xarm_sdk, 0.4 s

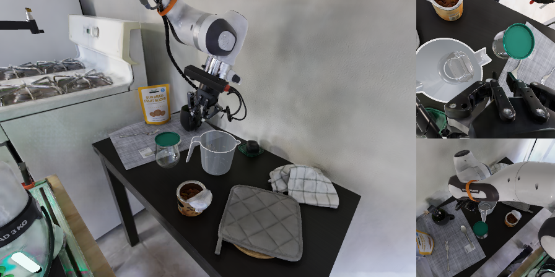R 533 33 163, -34 15 -93, -25 94 24, 24. Camera 104 -442 507, 60 58 -54, 71 -70 3
arm.set_servo_cartesian([532.6, 33.5, 162.7, 165.2, -16.3, -160.7])
arm.set_gripper_position(227)

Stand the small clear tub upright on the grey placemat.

arm.set_servo_cartesian([543.9, -14.3, 180.3, 159.8, -7.0, -147.8])
